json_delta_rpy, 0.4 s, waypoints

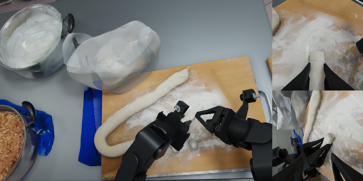R 532 48 95, 28 82 -50, -10 -50 -86, 49. L 536 104 31, 61 -37 -70, -51 -86 1, 21. Camera 358 17 747, 31 33 -89, 23 -94 -27

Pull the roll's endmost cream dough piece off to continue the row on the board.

{"right": {"position": {"x": 4.4, "y": 7.8, "z": -9.8}, "rotation": {"roll": -1.0, "pitch": 0.0, "yaw": 1.0}, "grip": 0.50}, "left": {"position": {"x": 0.2, "y": 0.9, "z": 7.6}, "rotation": {"roll": -1.3, "pitch": -1.5, "yaw": 0.0}, "grip": 0.19}}
